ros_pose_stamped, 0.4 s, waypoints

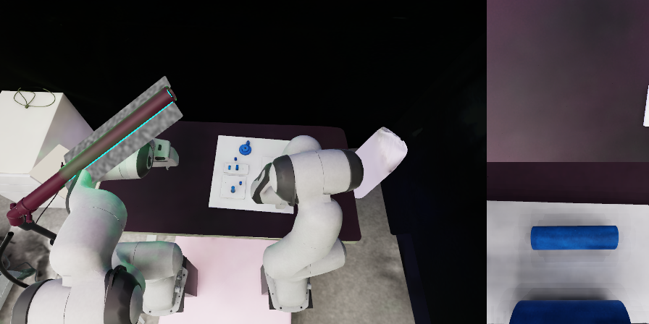R 333 -236 38, 0 0 -100, -100 7 0, 57. L 331 256 299, 0 -2 -100, 1 -100 2, 78. Camera -139 -40 1236, 46 -3 -89, -3 -100 2
right_pose: {position: {x: 0.3331, y: -0.2363, z: 0.0379}, orientation: {x: -0.680, y: 0.733, z: -0.001, w: 0.000}}
right_gripper: {position: 0.0575}
left_pose: {position: {x: 0.3310, y: 0.2563, z: 0.2986}, orientation: {x: 1.000, y: 0.005, z: -0.002, w: 0.008}}
left_gripper: {position: 0.0780}

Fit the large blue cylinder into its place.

right_pose: {position: {x: 0.3392, y: -0.2008, z: 0.0843}, orientation: {x: -0.678, y: 0.735, z: -0.001, w: 0.001}}
right_gripper: {position: 0.0172}
